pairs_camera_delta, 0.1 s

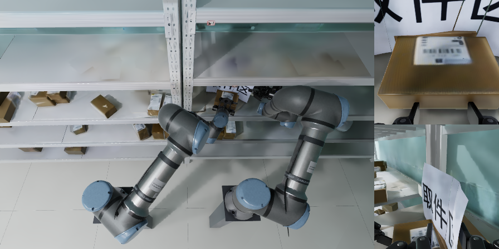R 400 -226 1274, -82 -35 44, 54 -74 41, 36. L 249 -113 1369, 23 -30 93, 95 28 -15, 62. Camera 1143, 1 -50 -86

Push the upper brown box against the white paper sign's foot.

R: position x=+13 y=+7 z=-6 rotation rx=+0.0 ry=+0.6 rz=+1.0 grip=+1 | L: position x=-4 y=+8 z=-10 rotation rx=+0.0 ry=+0.0 rz=+0.0 grip=+1
